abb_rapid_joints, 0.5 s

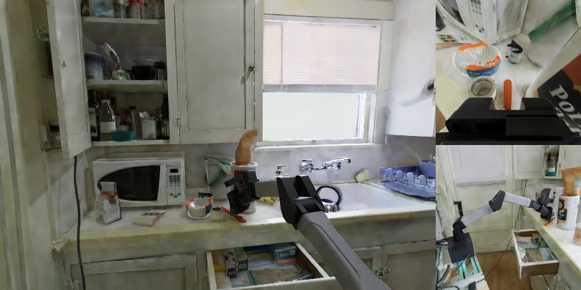R joints -16 156 137 -15 -21 -23, 674 -144 23, 84 13 -52, 23 -96 14, 12. Camera -98 402 449, 85 -51 -11, -52 -85 -1
MoveAbsJ [-15.8,155.8,136.9,-15.1,-20.8,-22.7], vmax, fine, tool0;
g_MoveTo 11.5;

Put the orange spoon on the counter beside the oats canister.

MoveAbsJ [-15.9,155.2,138.0,-16.8,-21.2,-22.9], vmax, fine, tool0;
g_MoveTo 38.7;
